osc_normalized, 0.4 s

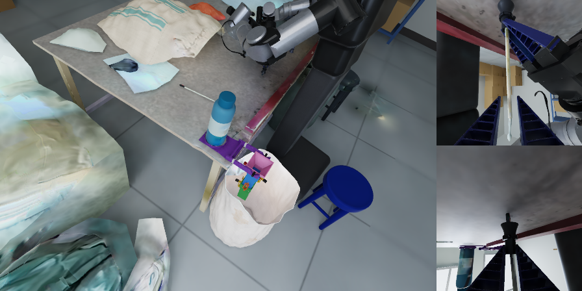R 239 48 61, -52 49 -70, -70 -71 2, 18. L 238 50 178, -41 -71 -57, 86 -50 1, 27. Camera -246 1158 868, 29 -51 -81, -72 -67 17

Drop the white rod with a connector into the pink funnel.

[0.003, 0.004, -0.019, 0.000, 0.000, 0.000, 1.00, 0.001, 0.001, -0.002, 0.000, 0.000, 0.000, 0.45]
